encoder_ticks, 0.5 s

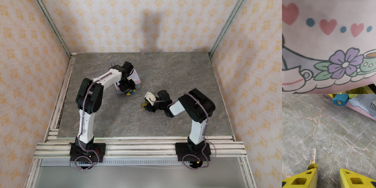R joints 32 109 31 40 -26 -18, 296 -33 13, 37 74 -55, 89 -45 -1, 25. L joints -24 122 92 -50 15 -53, 369 60 49, 1 -30 -95, 40 -87 28, 23. Camera -162 6 963, 49 -1 -87, -1 -100 1
2413,3283,2405,2501,1757,1847,25,1769,3438,3094,1474,2222,1446,23

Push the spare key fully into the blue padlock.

2429,3242,2419,2438,1750,1857,24,1769,3438,3094,1475,2222,1446,0
